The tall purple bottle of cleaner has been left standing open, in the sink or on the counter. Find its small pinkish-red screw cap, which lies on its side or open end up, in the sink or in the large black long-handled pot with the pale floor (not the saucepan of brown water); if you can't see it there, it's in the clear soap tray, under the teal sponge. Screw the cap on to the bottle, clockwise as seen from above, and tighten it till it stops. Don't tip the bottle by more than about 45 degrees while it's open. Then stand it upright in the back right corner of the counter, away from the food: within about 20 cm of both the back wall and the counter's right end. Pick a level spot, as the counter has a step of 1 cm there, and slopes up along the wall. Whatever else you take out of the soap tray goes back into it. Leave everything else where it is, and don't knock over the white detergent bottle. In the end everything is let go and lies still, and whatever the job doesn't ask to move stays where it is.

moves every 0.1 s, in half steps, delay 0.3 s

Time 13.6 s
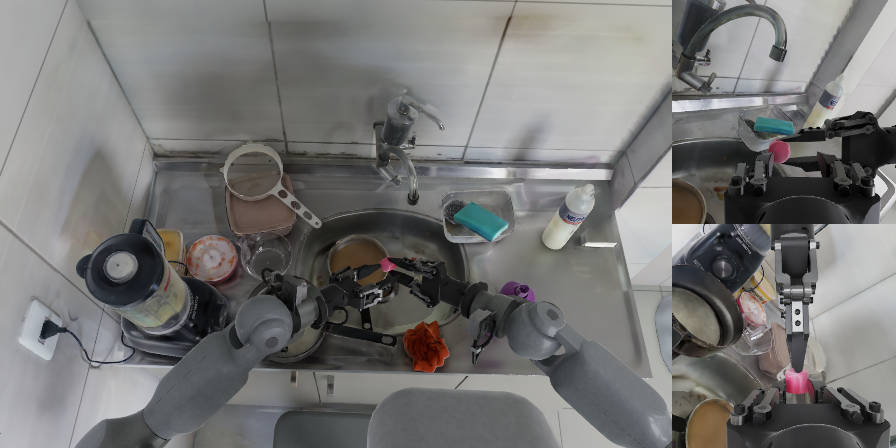C564 R521768361423535553504420559026e643741252 L522765356576539552565456437052e398763266

R553518509499506486490e495514466
R553518509499508488490
R555518509499508488490
R555518507499508488490
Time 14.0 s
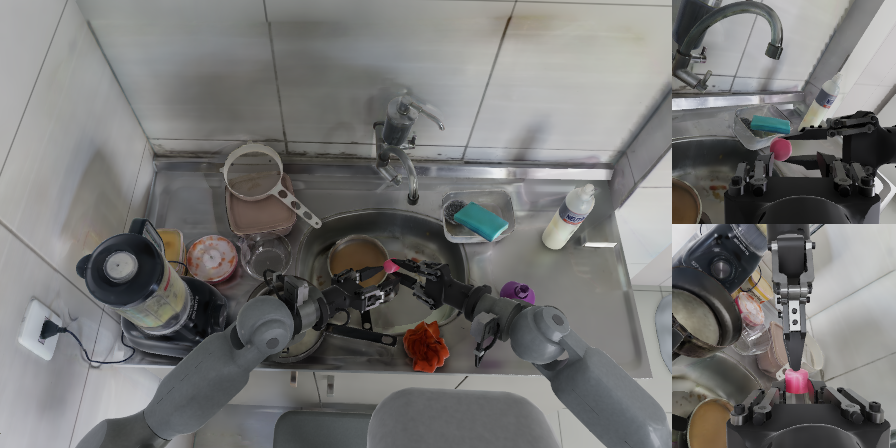C564 R522768361423535554506420560026e641744249 L522765355577539551564456437051e398763266

R543512510499506492490
R529502509501504494490
R519500508
R511500505
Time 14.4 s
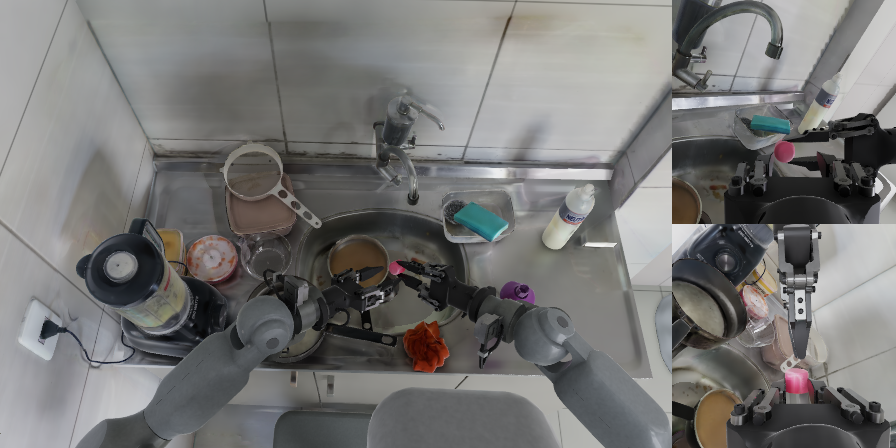C564 R526770360425538555504420560026e641745247 L522765355577539551564456437051e398763266

R506500503
R504500502
hold
hold
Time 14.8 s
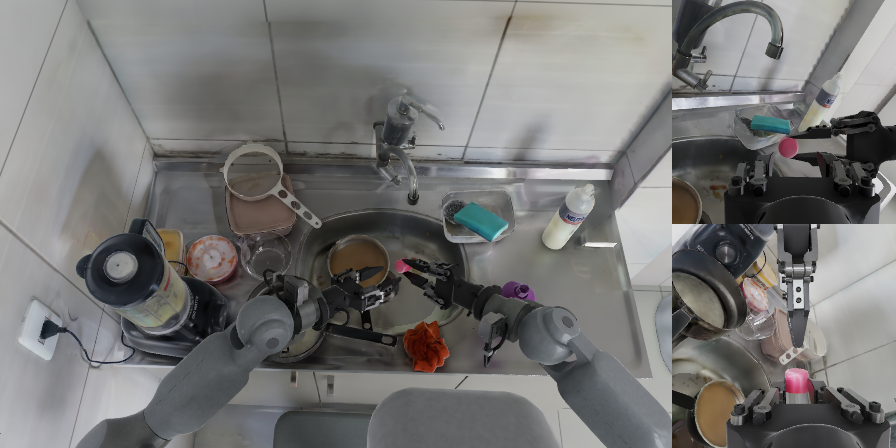C564 R528770361427539556503420560026e642745246 L522765355577539551564456437051e398763266

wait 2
L509510511500500500494
L518520524500500500494
L526522524498500500493e504490538
L526516520e496480543
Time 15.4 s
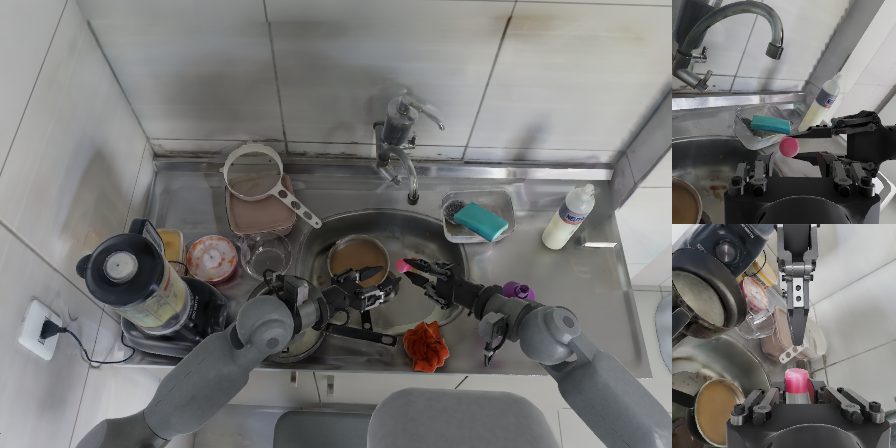C564 R529770362427539556503420560026e642745246 L523766355577539551564456437050e399763267

L522514518
L522514516
L515508509500500500460e498488520
L504504502500500502460e489482515
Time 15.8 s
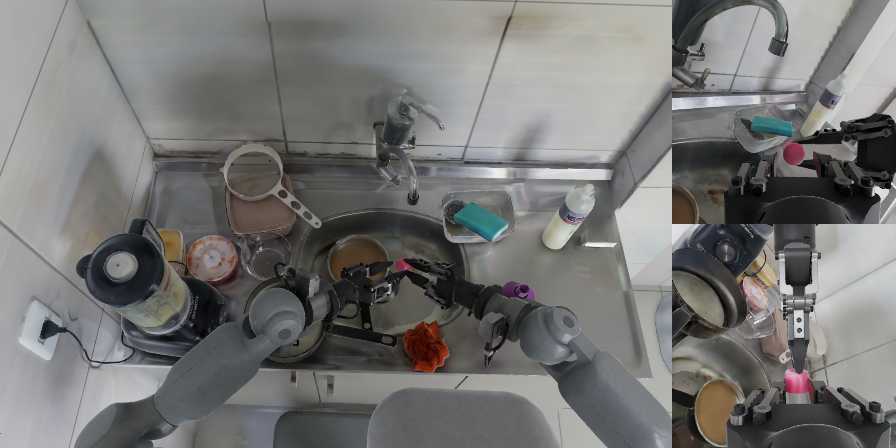C564 R529770362427539556503420560026e642745246 L527769360577539551564455438043e400763273

L498502500502500502471
L500500498502500500475
L500500498500500500475
L500500498500500502475
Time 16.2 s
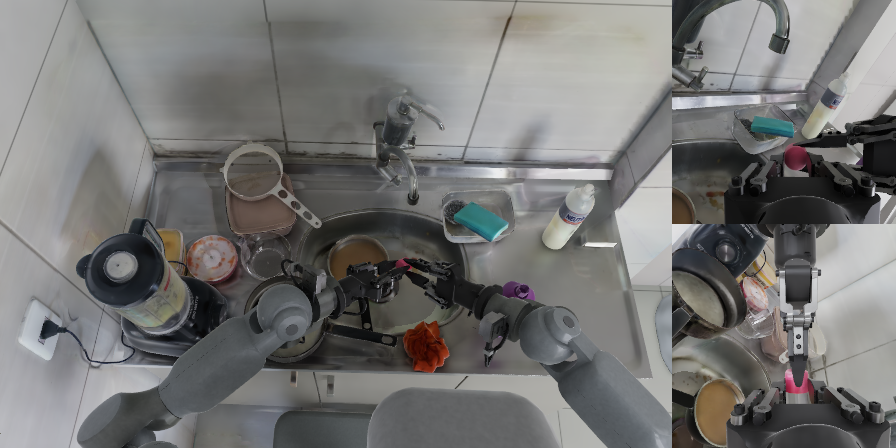C564 R529770362427539556503420560026e642745246 L530770362576540551564455438026e401762277

hold
hold
hold
hold
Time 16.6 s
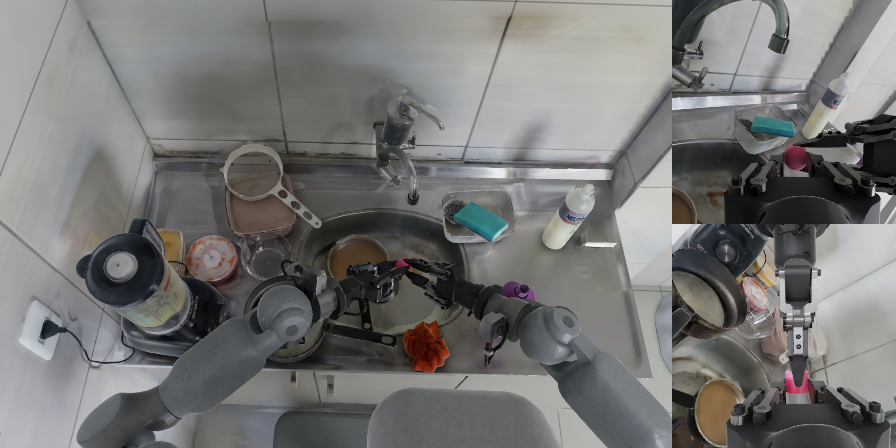C564 R529770362427539556503420560026e642745246 L530770362576540551565456438026e401762277

R500500500500500500523
R500500500500500500523
R509494493500502500519 Le479470516
R519490486500502502505 Le474460521
R526486478496506504500
R534486473495512507500
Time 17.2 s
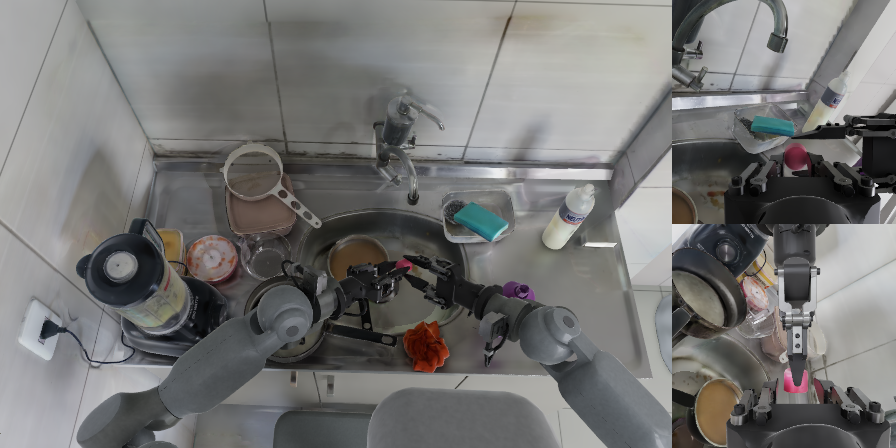C564 R529770362427539557503420560045e642743245 L530770361576540551565456438026e400761277

R528490475491524513500 L500498500500502502490e480462524
R522500480486532517500 L500494500501504506490e477450534
R516502474484532522500 L496488502501508514490
R518498476484532524500 L500484496502514518490
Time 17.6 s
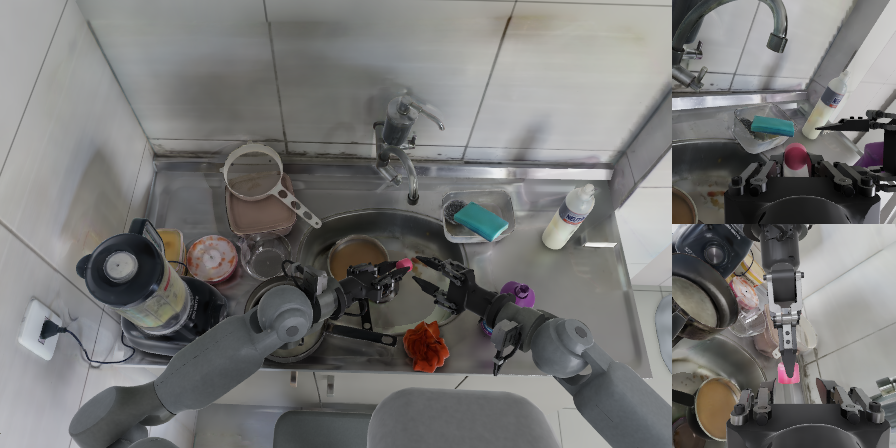C564 R537766359432536564517422561047e646734238 L530770361577540550564456437026e398756281

R531500465482528524540 L502474500504516524490e496438563
R544498458482526524540 L502474500503518528490e493408579
R561504446480522520530 L498470502505520530490
R575504441478520522512 L494474505505520530490
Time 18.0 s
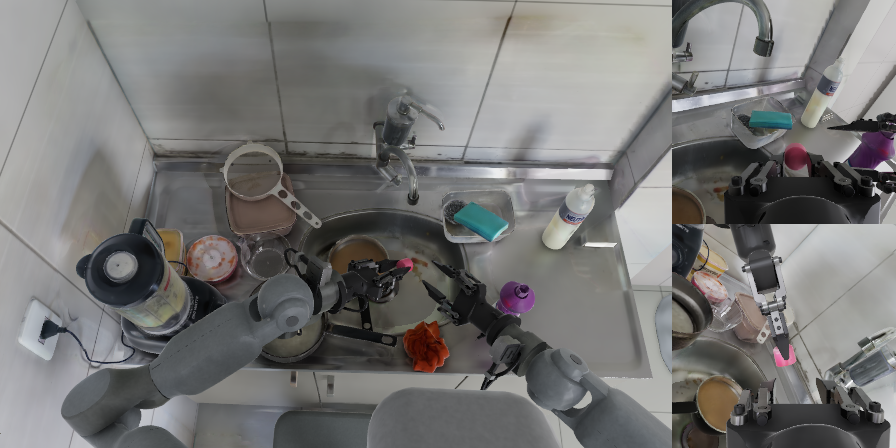C564 R541765356442533575541433562053e647730230 L530768360575548545564464432026e397748288

R587500442478522524500 L492476505505520532490e499312572
R591494445480524524500 L487480507505518534490e511302557
R592490447480524524500 L487474511505516532490
R592490449480524524500 L485474511505516532490
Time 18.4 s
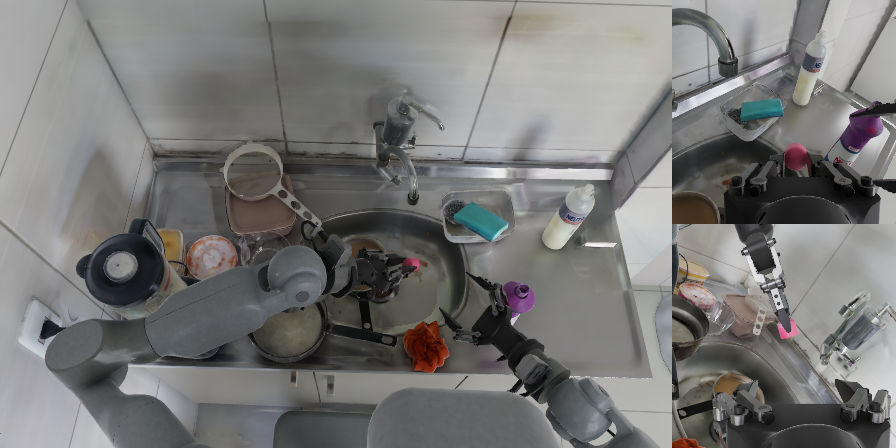C564 R553765346448536577559450563089e641728209 L532762358571562534557478421026e397724304

R595500461480522522500 L483474514505516532490
R596508471480520522500 L479474516505514532490
R597522489478520520500 L480472518507512530490
R595532503476518520500 L480470518507512528490e585350466
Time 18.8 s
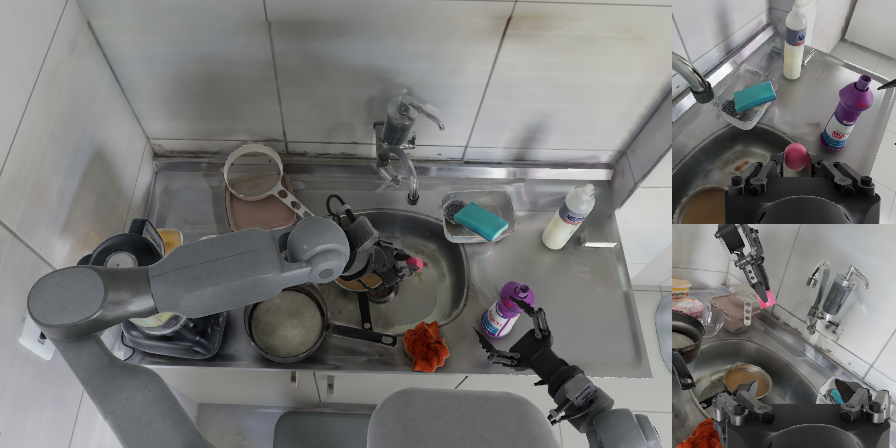C564 R570764335452540578575471560089e625730185 L533757356560576525546492411026e405688313

R579528511482512520500 L480474518504508524490e577378463
R566522514485508515500 L482474526506504518490
R537512509493504507500 L484482522503500508490
R511498505 L486488519e508474483
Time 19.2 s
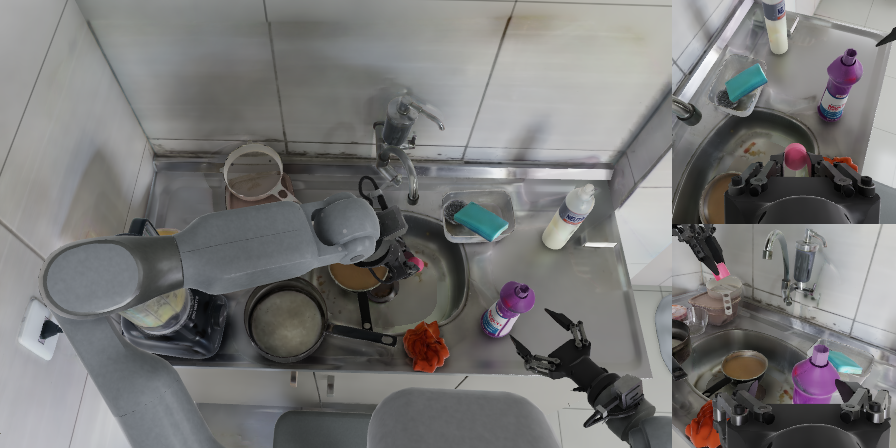C564 R588769332455546577585494553089e621730181 L533753355546587519533503406026e421658312

R498496502 L484494518502494500490e501482484
R498496502 L488492517502494498490
R498496500 L487492515502494498490
R498496500 L487492515502494498490
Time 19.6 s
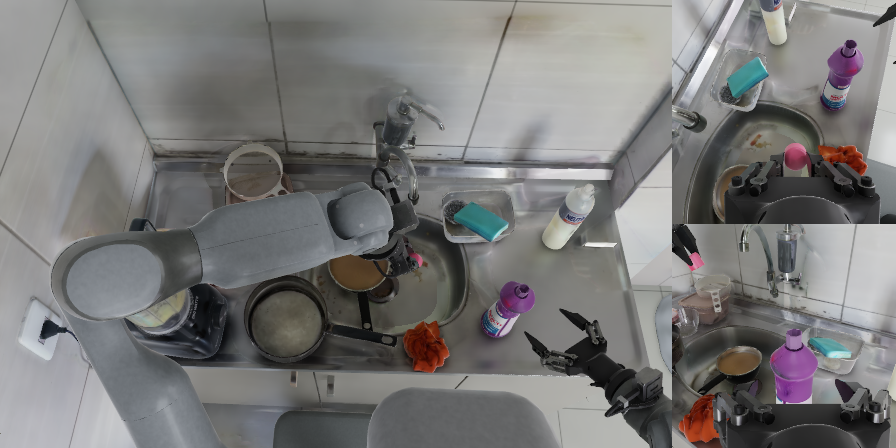C564 R595772334455547576586501551089e624731184 L532751356541589519529507405026e428649309

L491494511
L495496507
L498498502
L498498502
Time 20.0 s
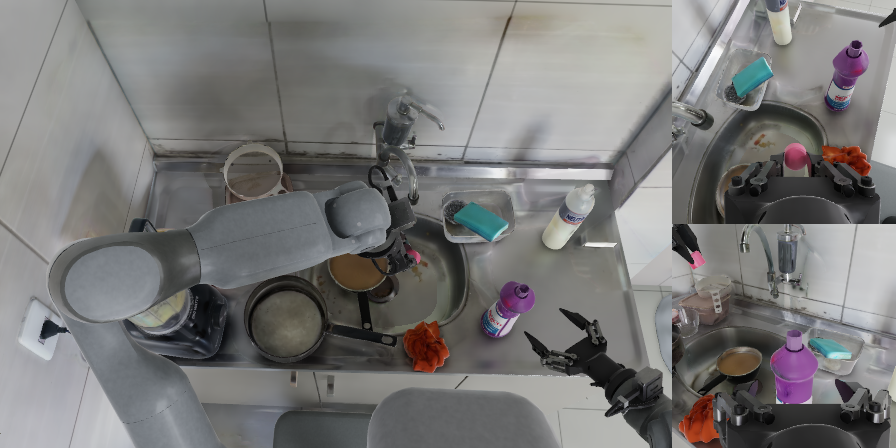C564 R595772334455547576586501551089e624731184 L531750357541589520531507405026e428648308

hold
hold
hold
hold
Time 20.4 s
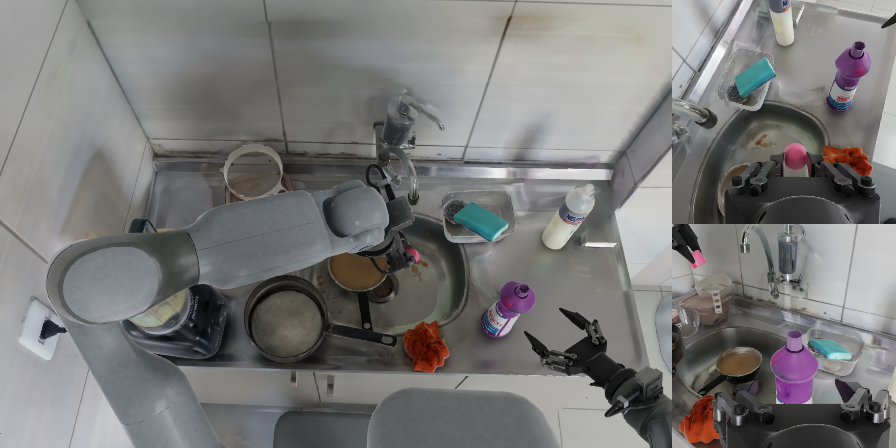C564 R595771334455547576586501551089e624731184 L530750358541589521532507405026e428648308

R491522515
R483542530
R473554539
R470552545
R470542545
R472532543
R475524536
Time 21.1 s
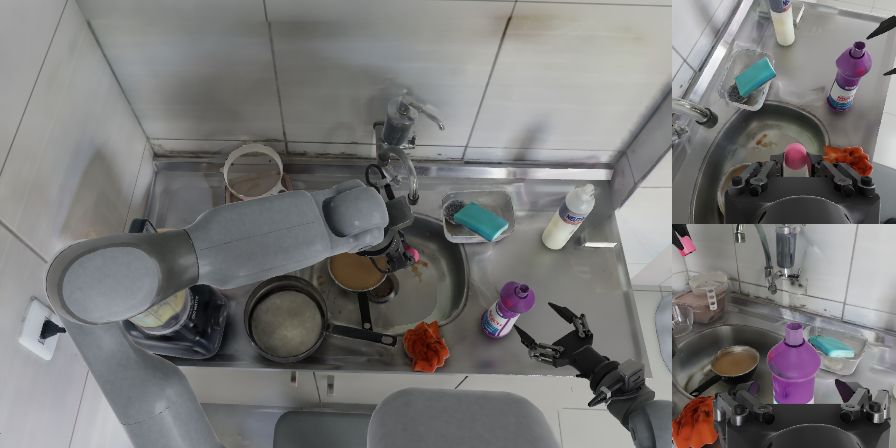C564 R591779340455547576586501550089e628733190 L530750358541589521532507405026e428648308

R477520532
R488512519500500500460
R495504507500500500460
R500504502498500500460
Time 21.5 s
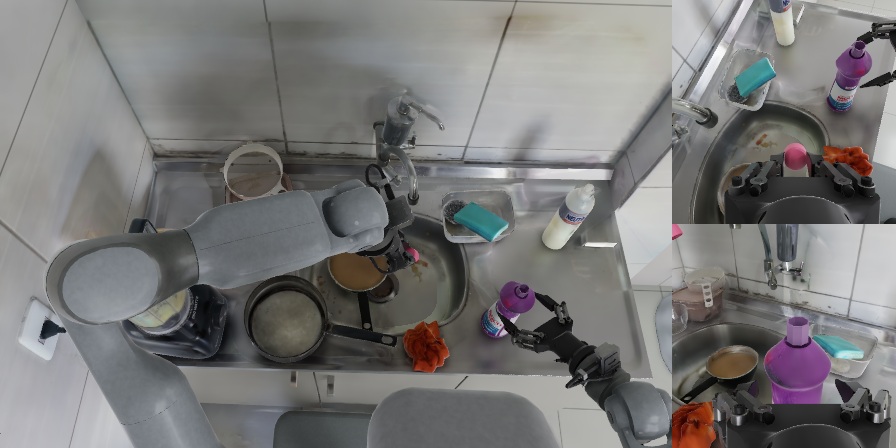C564 R586785348455547576586501551089e633736199 L530750358541589521532507405026e428648308

R500504500498500500460
R500504500500500500460
R500504498500500500460
hold
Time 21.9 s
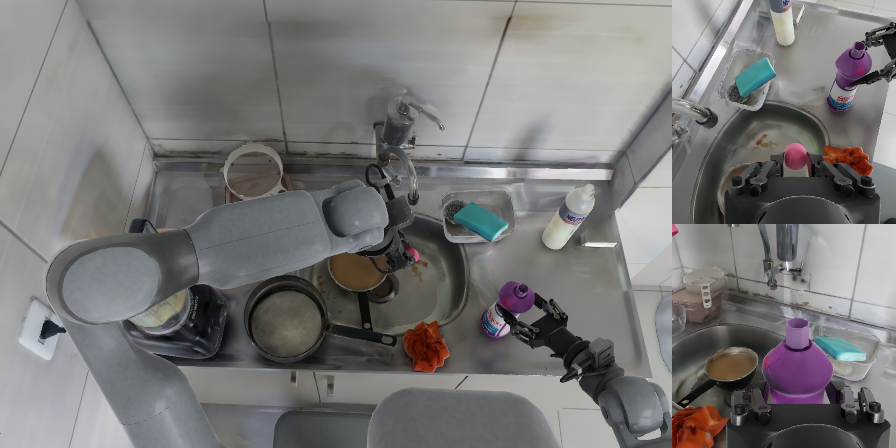C564 R585786350455547576586501551063e634737201 L530750358541589521532507405026e428648308

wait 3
R494488503500500498490
R488474505500500496490
R465466515503502488490
R444460527508502483490
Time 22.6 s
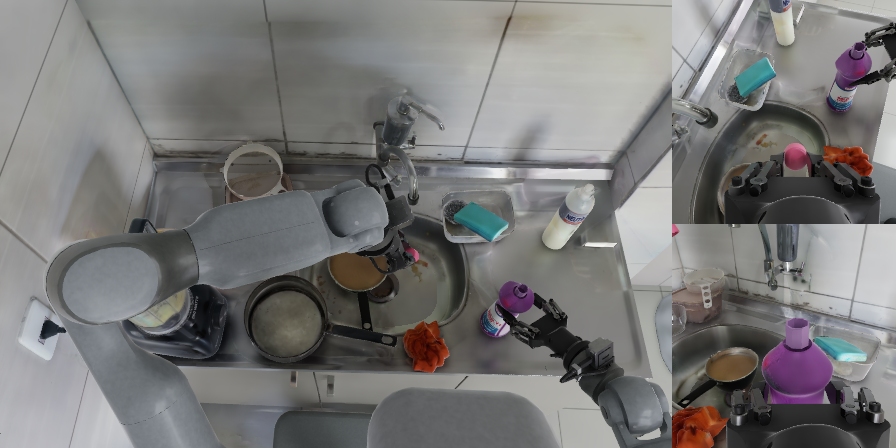C564 R585786350455547576586501551063e634737202 L530750358541589521532507405026e428648308

R417462532510498481490
R413472534510498477490e551478594
R409470535512496477490e557466621
R406474531510496475490
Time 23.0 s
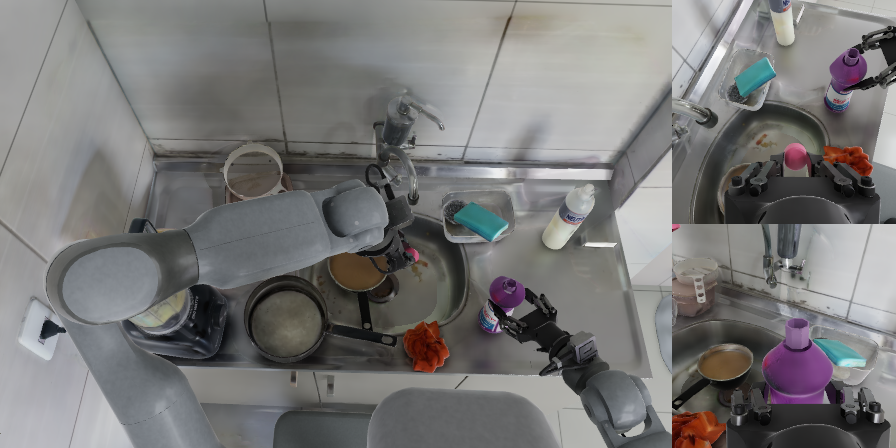C564 R579784352463551577588492547063e637737207 L530750358541589521532507405026e428648308

R409474535510498477490
R405464541514498481490e481572620
R406460547521498486490e479552624
R408464543525498488490
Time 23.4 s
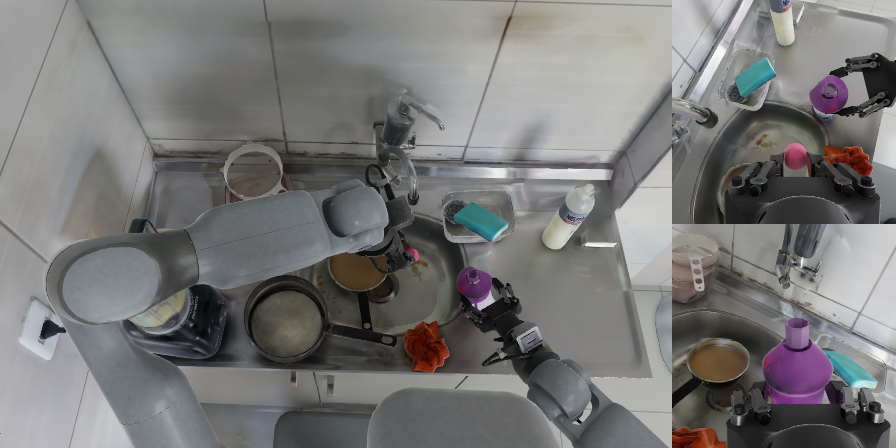C564 R564784358474555579586475545063e644737228 L530750358541589521532507405026e428648308

R425476537523498492490
R435482530520498496490
R466486519512500499490e482518540
R483486510e496500520
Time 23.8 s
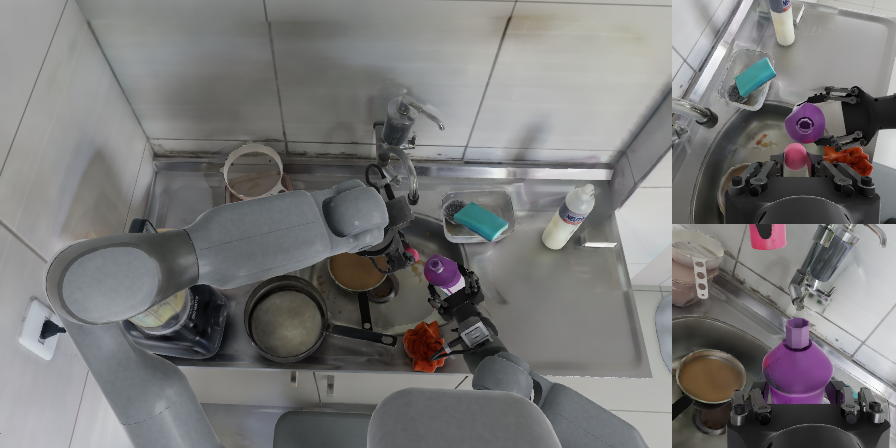C564 R549781365481548586582459541063e640748249 L530750358541589521532507405026e428648308

R499482508
R503484508
R503484506
R503486506
